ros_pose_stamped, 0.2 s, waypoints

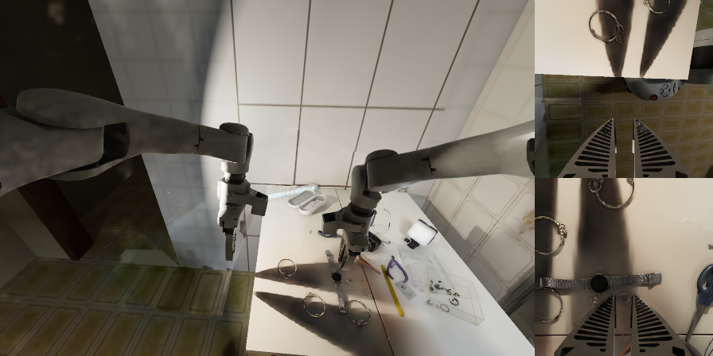R 499 -230 23, 0 0 -100, 100 -7 0, 26. L 481 135 98, -22 10 -97, -97 2 23, 29. Base. Camera 48 26 648, 84 0 -54, 0 -100 1
right_pose: {position: {x: 0.4992, y: -0.2301, z: 0.0230}, orientation: {x: -0.733, y: -0.680, z: -0.002, w: 0.000}}
right_gripper: {position: 0.0257}
left_pose: {position: {x: 0.4814, y: 0.1348, z: 0.0980}, orientation: {x: 0.690, y: -0.713, z: -0.116, w: 0.045}}
left_gripper: {position: 0.0287}
base: {forward: 0.0000, left: 0.0000, turn_left: 0.000}

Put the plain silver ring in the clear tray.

right_pose: {position: {x: 0.4982, y: -0.2302, z: 0.0166}, orientation: {x: -0.733, y: -0.680, z: -0.002, w: 0.001}}
right_gripper: {position: 0.0267}
left_pose: {position: {x: 0.4815, y: 0.1348, z: 0.0982}, orientation: {x: 0.691, y: -0.712, z: -0.117, w: 0.045}}
left_gripper: {position: 0.0294}
